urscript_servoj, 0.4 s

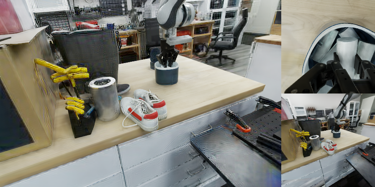R joints 7 28 3 -112 -2 138 6, 605 113 81, -3 0 -100, -8 100 0, 28. Camera -101 578 382, 81 -33 -48, -41 -91 -7
servoj([0.1293, 0.4902, 0.0540, -1.9469, -0.0287, 2.4166, 0.0977])
rq_move(174)

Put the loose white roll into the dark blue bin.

servoj([0.1315, 0.5117, 0.0524, -1.9378, -0.0328, 2.4518, 0.1017])
rq_move(254)
